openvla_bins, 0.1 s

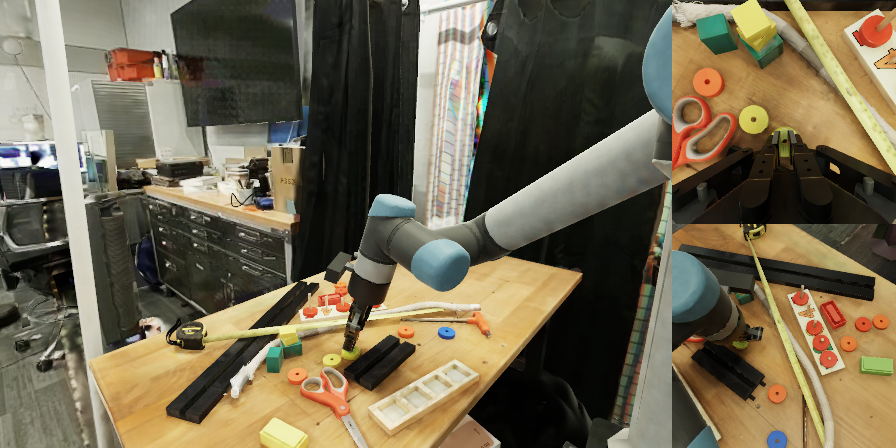R 30 234 700, -25 91 32, 28 -25 93, 10. Camera 437, -2 -97 -25

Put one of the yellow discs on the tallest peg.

128 128 129 128 128 128 29
